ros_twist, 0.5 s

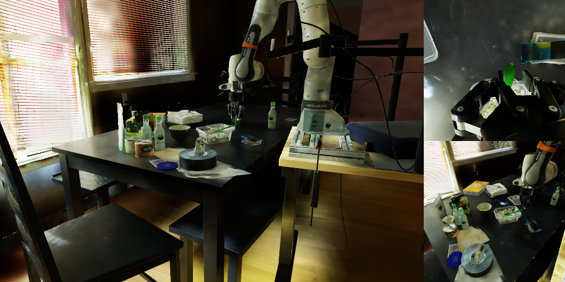R 393 -96 94, 1 -1 -100, -72 69 -1, 39. Camera 9 1421 427, 31 -91 -27, -95 -32 0

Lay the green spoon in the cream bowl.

twist: {linear: {x: 0.001, y: 0.000, z: -0.001}, angular: {x: 0.00, y: 0.00, z: 0.00}}
gripper: {position: 0.038}
